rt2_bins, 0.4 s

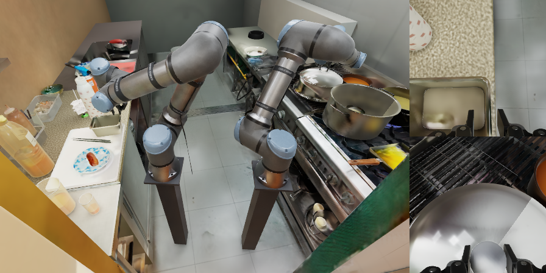R 734 -667 189, 45 -26 -85, -50 -87 0, 41. L 245 538 158, 27 18 -95, 26 -96 -11, 29. Camera -593 0 800, 72 7 -69, 7 -100 -2

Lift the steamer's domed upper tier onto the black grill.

0 128 128 129 128 128 128 253 128 128 128 128 128 128 168
